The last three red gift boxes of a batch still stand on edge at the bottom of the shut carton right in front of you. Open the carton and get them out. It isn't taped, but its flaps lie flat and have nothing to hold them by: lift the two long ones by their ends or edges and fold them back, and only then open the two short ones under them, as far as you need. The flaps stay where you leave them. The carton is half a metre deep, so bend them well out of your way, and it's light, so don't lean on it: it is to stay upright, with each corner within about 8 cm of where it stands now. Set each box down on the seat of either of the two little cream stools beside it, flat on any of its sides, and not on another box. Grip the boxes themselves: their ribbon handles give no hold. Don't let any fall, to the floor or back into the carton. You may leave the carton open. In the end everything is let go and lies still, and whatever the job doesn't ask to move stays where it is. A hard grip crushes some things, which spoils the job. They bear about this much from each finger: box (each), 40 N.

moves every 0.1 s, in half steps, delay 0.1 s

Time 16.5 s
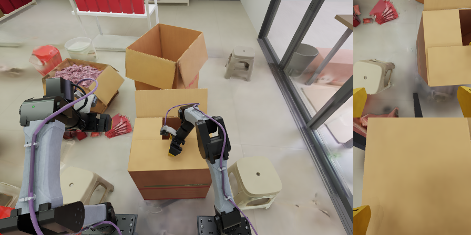C550 R493690357440572464499545589093 L427627349502586550600499498093

R489352411529500507500
R489364393529496498500
R491402393525492487500
R493434404524492477500
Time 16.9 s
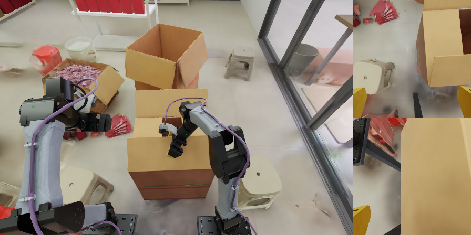C550 R492668343438575475497530595093 L427627349502586550600499498093

R498462428520494474500
R506476430520496468500
R509478424520496464500
R510480428520496468500
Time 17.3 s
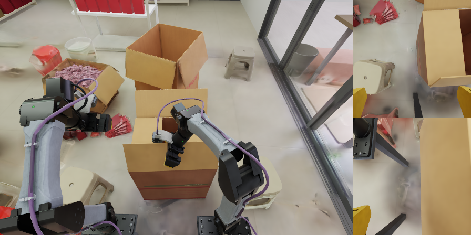C550 R490664331450584479496522597093 L427627349502586550600499498093

R513488425521498472500
R516498422522502474500
R517506416526504475500
R510500445524504483500
